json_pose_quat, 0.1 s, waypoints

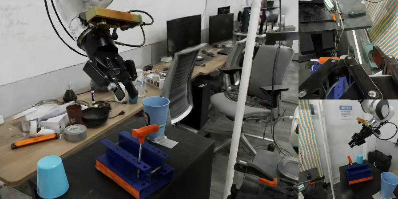R 443 110 263, -75 23 -61, 17 97 16, 36. Camera 81 565 475, 51 -78 -36, -83 -55 0
{"arm": {"position": [0.443, 0.110, 0.263], "rotation": [0.425, -0.043, -0.897, -0.110], "gripper": 0.036}}

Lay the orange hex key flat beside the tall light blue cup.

{"arm": {"position": [0.465, 0.089, 0.187], "rotation": [0.458, -0.067, -0.879, -0.115]}}
